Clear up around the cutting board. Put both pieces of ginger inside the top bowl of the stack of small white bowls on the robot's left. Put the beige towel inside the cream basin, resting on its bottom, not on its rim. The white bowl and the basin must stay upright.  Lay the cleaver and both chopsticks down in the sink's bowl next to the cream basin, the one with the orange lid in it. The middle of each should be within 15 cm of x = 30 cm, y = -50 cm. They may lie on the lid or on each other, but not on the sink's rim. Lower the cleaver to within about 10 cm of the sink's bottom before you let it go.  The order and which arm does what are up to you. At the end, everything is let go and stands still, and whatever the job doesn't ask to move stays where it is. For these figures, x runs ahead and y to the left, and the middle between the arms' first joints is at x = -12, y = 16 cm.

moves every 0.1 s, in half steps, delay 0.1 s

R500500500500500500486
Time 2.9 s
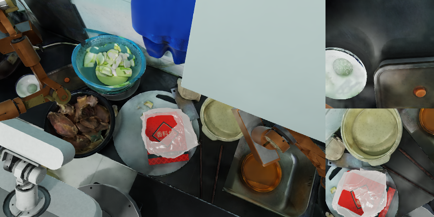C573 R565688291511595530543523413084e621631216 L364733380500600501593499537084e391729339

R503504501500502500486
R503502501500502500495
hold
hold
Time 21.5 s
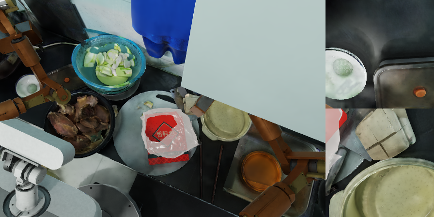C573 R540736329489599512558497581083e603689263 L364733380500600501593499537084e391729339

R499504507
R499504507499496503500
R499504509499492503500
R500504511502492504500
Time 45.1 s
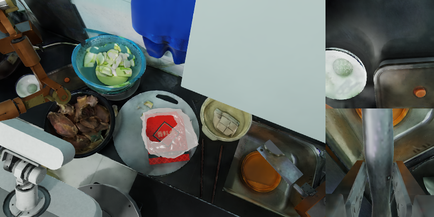C573 R630737241510599507577488562017e615644156 L364733380500600501593499537084e391729339

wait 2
R500508506e503500507
R507530523501500502490e514498529
R514562540e526498556
R517594551502502504490e535502583
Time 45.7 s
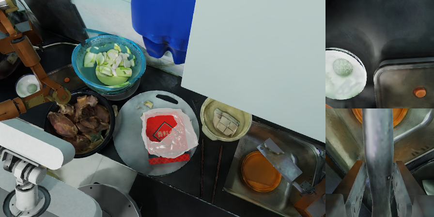C573 R632741245509599508578488562017e617644160 L364733380500600501593499537084e391729339

R520624552e539512603
R519648546499502503490e539526616
R514666533e535542622
R507674517e527556617
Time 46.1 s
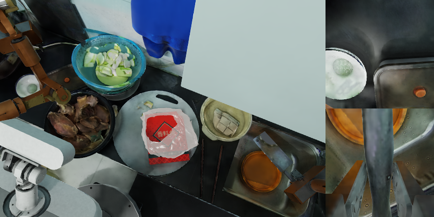C573 R636768255508599509579488560017e624648180 L364733380500600501593499537084e391729339

R502670499497500499490e520568606
R498658484497498497490e512572590
R493634477e504568572
R492600480499496498490e500554552
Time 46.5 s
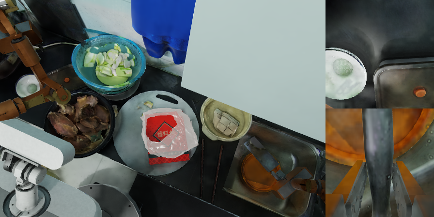C573 R637802255509599508578488561017e628660200 L364733380500600501593499537084e391729339

R494558485e500534530
R496522495e500514511
R499504498
hold
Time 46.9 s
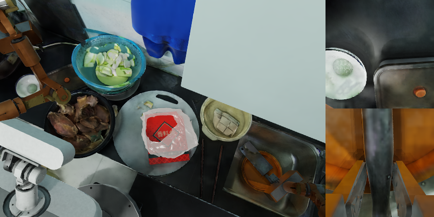C573 R636813253509599508578488562017e628667207 L364733380500600501593499537084e391729339

hold
hold
R500498500500500500540
R500496500500500500540
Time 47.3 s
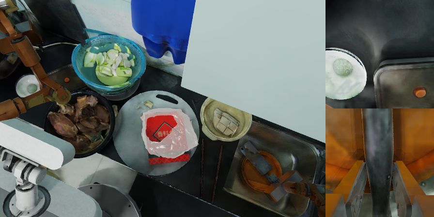C573 R636813253509599508578488562023e628666206 L364733380500600501593499537084e391729339

R498472501498502501540
R496448502498502501530
R484430509501514502518
R469420513502526504500
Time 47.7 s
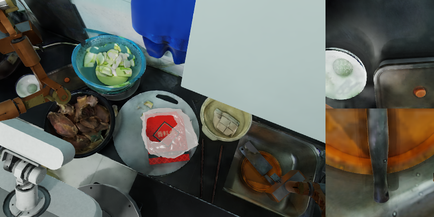C573 R635808253509599507578489561080e628663204 L364733380500600501593499537084e391729339

R462418518500530504500
R459420517500532504500
R458422518500534504500
R458422518500532504500
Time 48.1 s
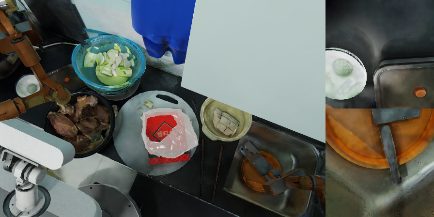C573 R626789256506600504592493539084e627656195 L364733380500600501593499537084e391729339

R458422520500532504500
R458422518500534504500
R458422518500532504500
R458422518498532505500
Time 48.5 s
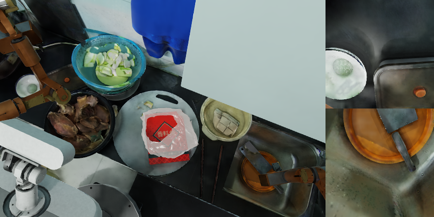C573 R617773259504600502599496515084e626653190 L364733380500600501593499537084e391729339

R459424517498532505500
R459428517500530504500
R469442513501524502500
R474454511501518502500
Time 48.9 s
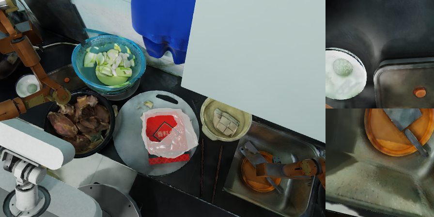C573 R608758263501600500600499492084e626652187 L364733380500600501593499537084e391729339

R487476505501508502500
R496494502
hold
hold
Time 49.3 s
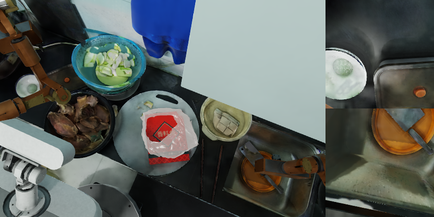C573 R605753264499600501599501487084e626653187 L364733380500600501593499537084e391729339

hold
R491502504e501504508
R460504512497502503500e504512526
R423506519494502507500e507520549
R392506526494500507500e508528570
R373504523494498507500e506530586
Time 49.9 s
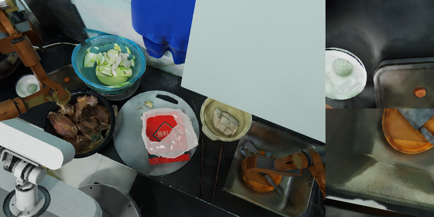C573 R598754266498600499599502485084e627654192 L364733380500600501593499537084e391729339

R366500517493498505500e502528599
R369494509492498501500e494524606
R380488504493496499500e488518607
R398486495497494497500e484512598
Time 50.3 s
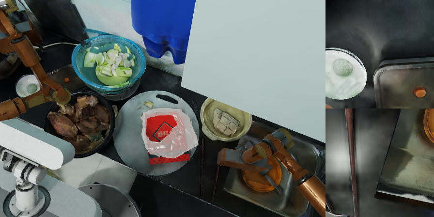C573 R568753269495600492599504484084e627660214 L364733380500600501593499537084e391729339

R420486490498496494500e482508581
R444490491498498494500e484504565
R468494496e488502540
R487496499e495500515
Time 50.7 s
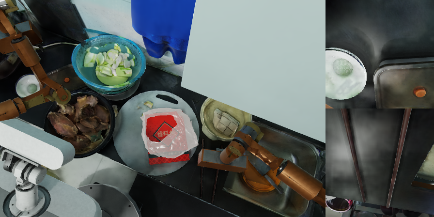C573 R553751267498599490599501485084e624662229 L364733380500600501593499537084e391729339

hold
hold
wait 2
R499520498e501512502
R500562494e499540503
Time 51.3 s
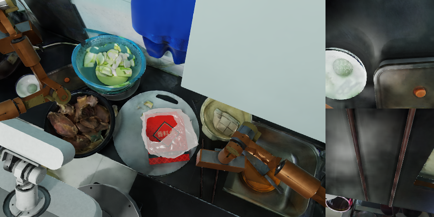C573 R552751267498599490599500486084e623662230 L364733380500600501593499537084e391729339

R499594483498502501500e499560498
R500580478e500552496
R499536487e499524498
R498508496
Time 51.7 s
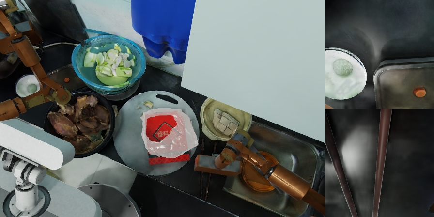C573 R552766264498599489599500485084e623671230 L364733380500600501593499537084e391729339

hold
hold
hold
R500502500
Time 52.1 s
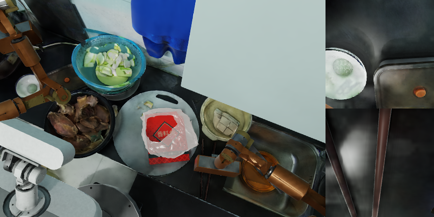C573 R552767263498599489599500485084e623672230 L364733380500600501593499537084e391729339

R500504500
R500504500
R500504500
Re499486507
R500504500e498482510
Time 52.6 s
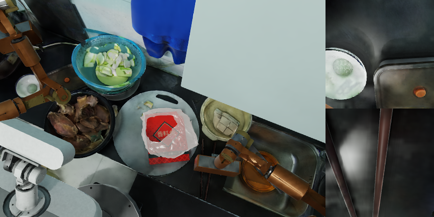C573 R552767264498599489599500485084e623672230 L364733380500600501593499537084e391729339

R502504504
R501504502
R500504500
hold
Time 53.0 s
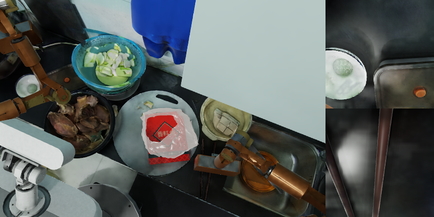C573 R552768264498599490599500485084e623670232 L364733380500600501593499537084e391729339

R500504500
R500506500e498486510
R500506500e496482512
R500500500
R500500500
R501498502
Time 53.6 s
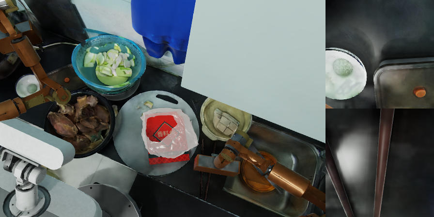C573 R552768264498599490599500484084e623668233 L364733380500600501593499537084e391729339

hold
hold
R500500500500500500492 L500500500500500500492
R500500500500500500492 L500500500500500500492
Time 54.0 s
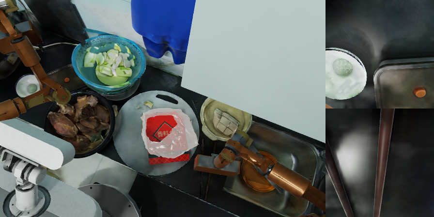C573 R552768264498599490599500485082e623668233 L364733380500600501593499537082e391729339

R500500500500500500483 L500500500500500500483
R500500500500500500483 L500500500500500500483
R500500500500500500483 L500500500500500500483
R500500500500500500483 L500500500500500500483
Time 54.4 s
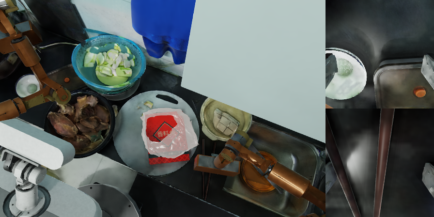C573 R552768264498599490599500485059e623668233 L364733380500600501593499537059e391729339

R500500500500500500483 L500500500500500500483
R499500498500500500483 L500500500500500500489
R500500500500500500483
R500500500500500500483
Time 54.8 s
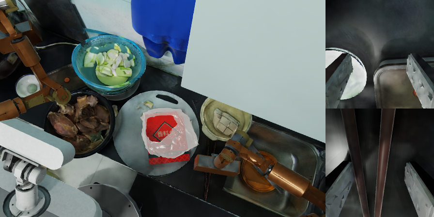C573 R552768264498599490599500485033e623668233 L364733380500600501593499537039e391729339

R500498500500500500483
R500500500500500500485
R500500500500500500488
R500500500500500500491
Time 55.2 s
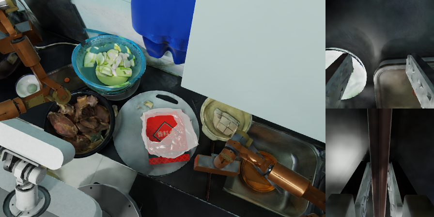C573 R552768264498599490599500485010e623668233 L364733380500600501593499537039e391729339

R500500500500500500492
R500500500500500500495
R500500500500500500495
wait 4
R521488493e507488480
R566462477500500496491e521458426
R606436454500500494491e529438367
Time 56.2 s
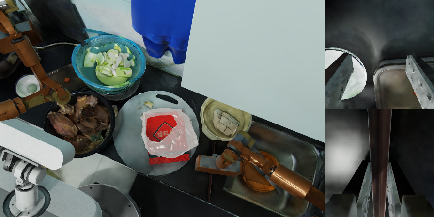C573 R555766263498599490599500486009e624666228 L364733380500600501593499537039e391729339

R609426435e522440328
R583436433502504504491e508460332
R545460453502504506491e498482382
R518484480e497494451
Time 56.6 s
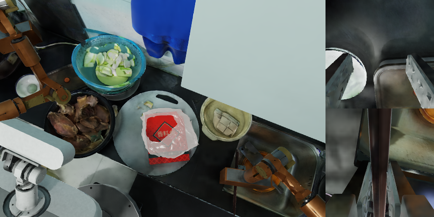C573 R574754252500599489599499486009e627656200 L364733380500600501593499537039e391729339

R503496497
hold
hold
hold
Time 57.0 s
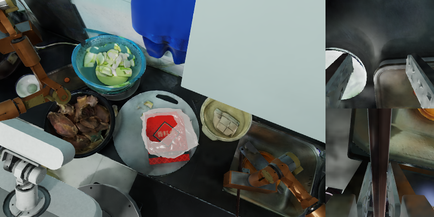C573 R576752249499599490599500485009e627655194 L364733380500600501593499537039e391729339

R515500511499512498491e500500500
R558496534498540496491e499500492
R606488558498568496491e499498481
R638478566501588497491e498498475
R646470559503592501491e498498475
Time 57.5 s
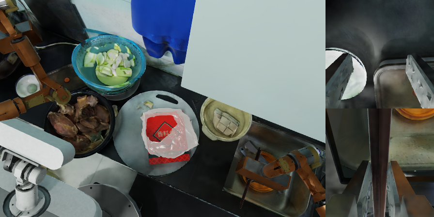C573 R587751256497599490591499459009e627655193 L364733380500600501593499537039e391729339

R628468542503578503491e498498479
R583478522501550502491e499500487
R531492507501520502491e500500496
R505498502
